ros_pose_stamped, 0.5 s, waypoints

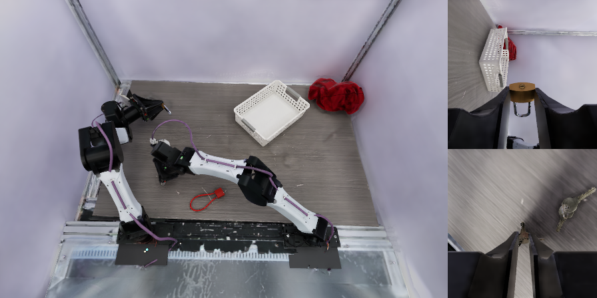R 211 268 27, 16 59 -79, 55 -72 -42, 15. L 485 287 157, 69 -72 -1, 2 1 100, 30. Camera -138 22 933, 48 0 -88, 1 -100 1
right_pose: {position: {x: 0.2115, y: 0.2678, z: 0.0271}, orientation: {x: -0.912, y: -0.254, z: -0.167, w: 0.274}}
right_gripper: {position: 0.0146}
left_pose: {position: {x: 0.4853, y: 0.2865, z: 0.1566}, orientation: {x: 0.656, y: 0.273, z: 0.255, w: 0.655}}
left_gripper: {position: 0.0296}

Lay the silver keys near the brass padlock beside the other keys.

right_pose: {position: {x: 0.2196, y: 0.2662, z: 0.0360}, orientation: {x: -0.912, y: -0.245, z: -0.187, w: 0.271}}
right_gripper: {position: 0.0069}
left_pose: {position: {x: 0.4852, y: 0.2864, z: 0.1566}, orientation: {x: 0.657, y: 0.274, z: 0.255, w: 0.655}}
left_gripper: {position: 0.0000}
